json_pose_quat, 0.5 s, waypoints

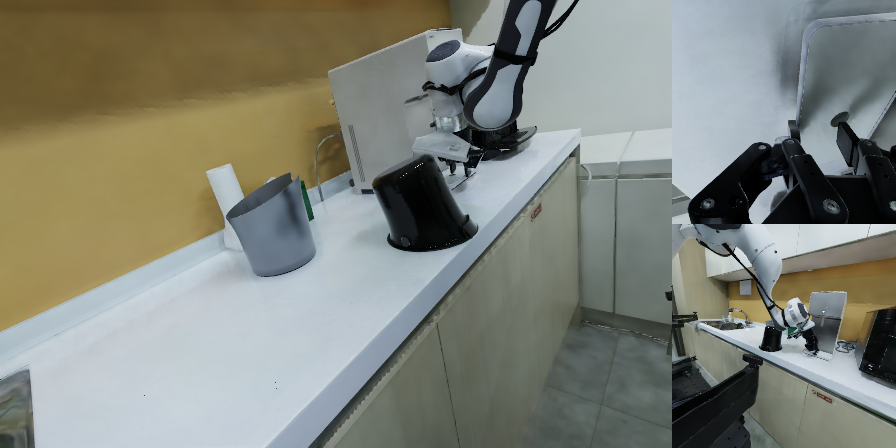R 621 -384 422, 23 -50 -84, 97 0 26, 37. Camera 190 458 656, 72 -61 -31, -69 -68 -25
{"arm": {"position": [0.621, -0.384, 0.422], "rotation": [0.270, 0.702, 0.653, -0.091], "gripper": 0.037}}

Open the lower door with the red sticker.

{"arm": {"position": [0.550, -0.366, 0.464], "rotation": [0.255, 0.753, 0.602, -0.078], "gripper": 0.021}}
